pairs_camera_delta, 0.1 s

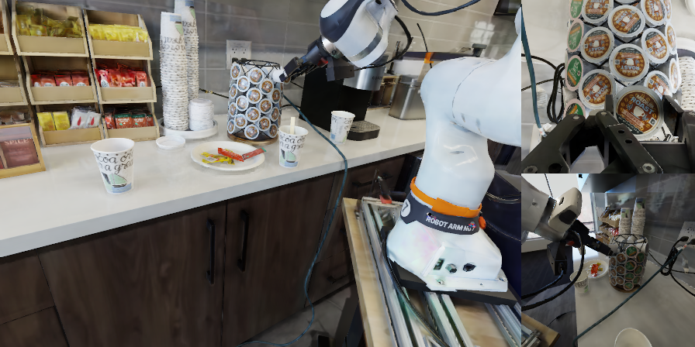R 86 -308 920, -64 30 71, -65 29 -71, 50. Camera 376, 9 -89 -45

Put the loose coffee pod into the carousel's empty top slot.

position x=+1 y=-2 z=+1 rotation rx=+0.6 ry=+0.6 rz=+0.7 grip=-40
